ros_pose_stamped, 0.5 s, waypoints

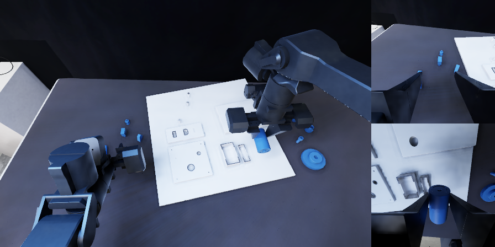R 362 -96 93, -9 -1 -100, 10 -99 1, 29. L 309 296 93, 81 19 -55, 22 -97 -1, 53. Camera 118 70 538, 52 6 -85, 5 -100 -4
right_pose: {position: {x: 0.3620, y: -0.0957, z: 0.0932}, orientation: {x: 0.998, y: 0.052, z: -0.047, w: 0.005}}
right_gripper: {position: 0.0286}
left_pose: {position: {x: 0.3086, y: 0.2957, z: 0.0927}, orientation: {x: -0.876, y: -0.098, z: -0.469, w: 0.056}}
left_gripper: {position: 0.0534}

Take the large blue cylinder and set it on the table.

right_pose: {position: {x: 0.3599, y: -0.0884, z: 0.0892}, orientation: {x: 0.999, y: -0.024, z: -0.044, w: -0.002}}
right_gripper: {position: 0.0218}
left_pose: {position: {x: 0.3087, y: 0.2953, z: 0.0927}, orientation: {x: -0.876, y: -0.097, z: -0.470, w: 0.056}}
left_gripper: {position: 0.0536}
